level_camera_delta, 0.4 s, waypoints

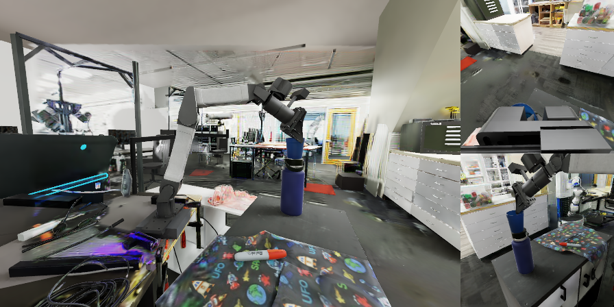R 272 10 613, 84 54 9, 4 11 -99, 5. Camera 319, 0 11 99, 100 -1 0

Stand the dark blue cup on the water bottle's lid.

R499500500500500501525
